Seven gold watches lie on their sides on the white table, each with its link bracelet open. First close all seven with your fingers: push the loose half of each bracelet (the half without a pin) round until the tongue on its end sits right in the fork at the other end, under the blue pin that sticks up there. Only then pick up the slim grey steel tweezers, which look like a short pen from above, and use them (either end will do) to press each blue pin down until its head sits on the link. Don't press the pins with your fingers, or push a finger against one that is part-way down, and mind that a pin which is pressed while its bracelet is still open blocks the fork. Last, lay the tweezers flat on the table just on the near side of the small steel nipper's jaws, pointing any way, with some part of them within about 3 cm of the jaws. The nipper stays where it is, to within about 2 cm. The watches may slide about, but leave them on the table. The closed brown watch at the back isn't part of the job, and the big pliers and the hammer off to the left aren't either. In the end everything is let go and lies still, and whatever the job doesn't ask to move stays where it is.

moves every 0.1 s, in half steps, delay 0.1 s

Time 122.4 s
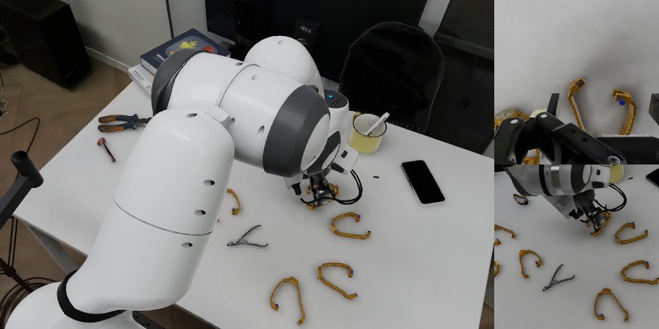C552 R545734411499600500478500598089e501586342

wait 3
R498506501
R498514501499502498500
R499520503
R499526503
R503528505
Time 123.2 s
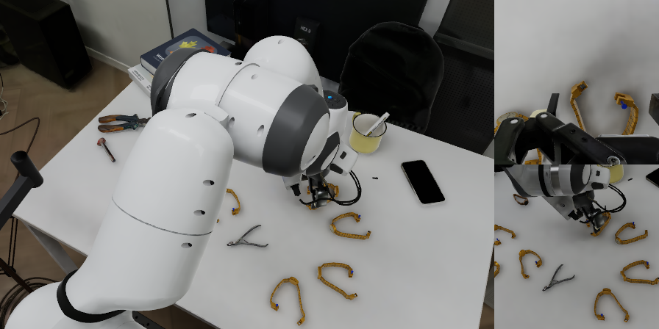C552 R545734410499600499478500598089e501586342

R504528507
R504526507
R506524508
R507524510
R507524510
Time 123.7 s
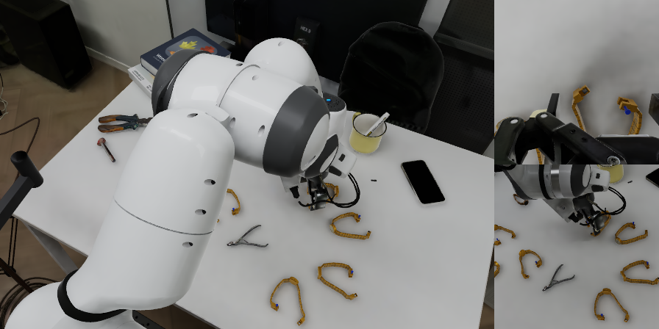C552 R544736409499600499478501598089e501587342

R507528510
R507530510
R508532512
R508534512
R509530513
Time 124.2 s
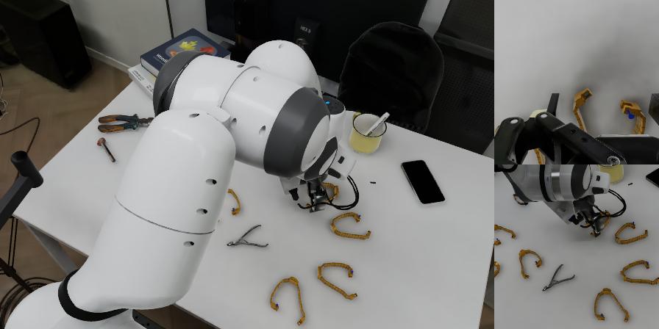C552 R544738409499600499478501598089e502588342

R510528515
R508524516
R509520518
R509518528501516497493
R509516535501530497493
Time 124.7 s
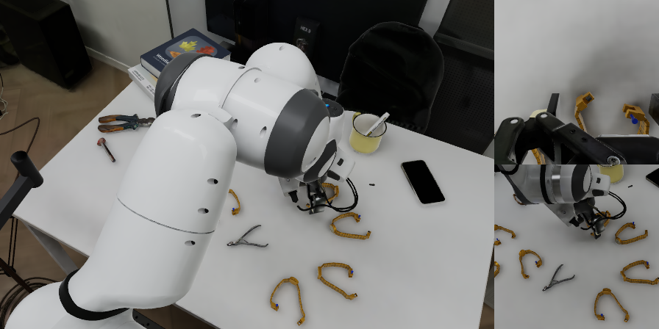C552 R544739409499600499479501598088e502589343

R508516533501528497494
R507514529499530498492
R508510526500530500492
R509508525498534501492
R508508519498526501500
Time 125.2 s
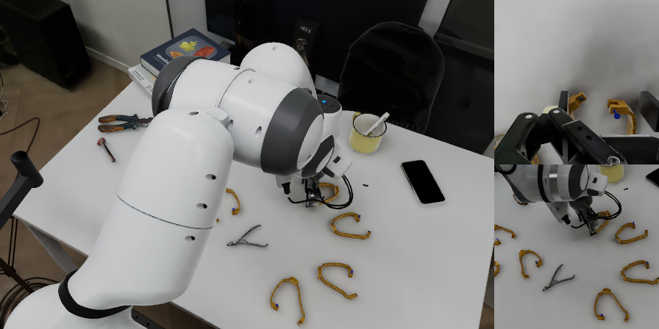C552 R544739414500600501495499600073e500591345

R506506513497518499490
R506504508497510499490
R503502505497508502482
R505498504497506502491
R504500502497506502479
